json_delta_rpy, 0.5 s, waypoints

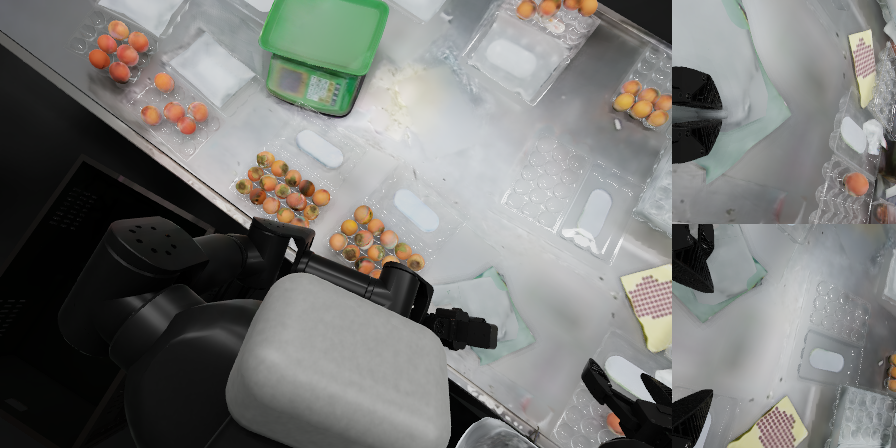R 377 -437 237, 52 24 -82, 40 -92 -1, 92. L 309 -290 28, 38 -67 -63, -87 -50 0, 9. Camera 146 31 1002, 15 12 -98, 63 -78 0

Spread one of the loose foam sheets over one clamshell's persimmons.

{"left": {"position": {"x": 2.1, "y": -0.1, "z": 23.1}, "rotation": {"roll": -0.3, "pitch": -0.3, "yaw": 0.2}, "grip": 0.00}}
